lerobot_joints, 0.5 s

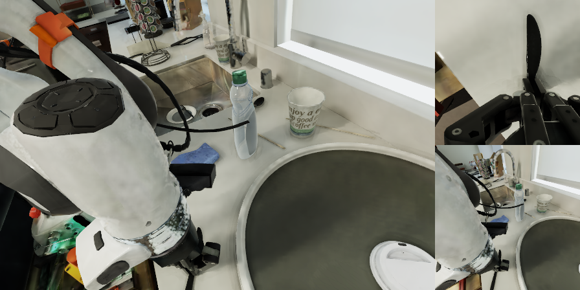R joints -36 -9 -19 -157 -6 149 74, 229 -317 13, -1 0 -100, 83 -55 -1, 8. Camera 283 -482 415, 20 71 -67, 89 -41 -18
{"j1.pos": -35.7, "j2.pos": -8.7, "j3.pos": -19.3, "j4.pos": -157.4, "j5.pos": -6.2, "j6.pos": 149.3, "j7.pos": 73.6, "grip.pos": 9}

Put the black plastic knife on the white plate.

{"j1.pos": -36.2, "j2.pos": -17.0, "j3.pos": -18.9, "j4.pos": -155.6, "j5.pos": -8.9, "j6.pos": 139.4, "j7.pos": 75.3, "grip.pos": 0}
